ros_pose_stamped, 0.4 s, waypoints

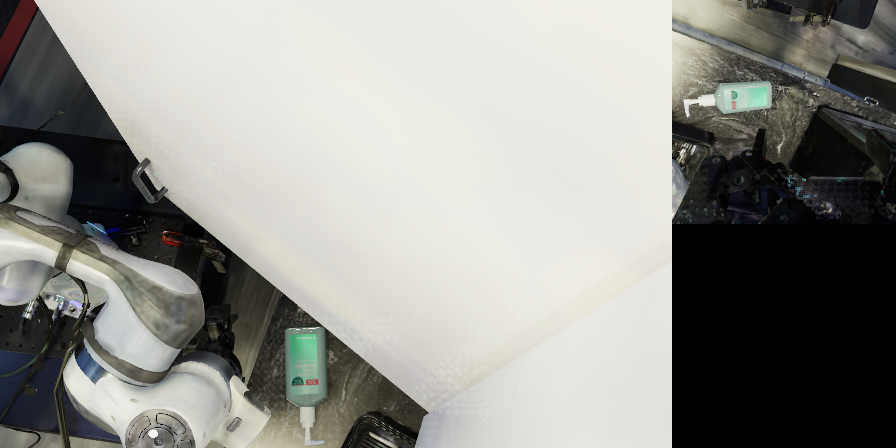R 355 -151 355, 5 41 -91, -21 90 39, 87. Camera 519 -290 1517, -4 28 -96, 99 13 0
pose: {position: {x: 0.3549, y: -0.1507, z: 0.3548}, orientation: {x: -0.097, y: 0.972, z: 0.207, w: 0.046}}
gripper: {position: 0.0873}

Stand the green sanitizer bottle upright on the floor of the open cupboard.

pose: {position: {x: 0.3850, y: -0.1701, z: 0.3268}, orientation: {x: -0.015, y: 0.978, z: 0.209, w: -0.007}}
gripper: {position: 0.0876}
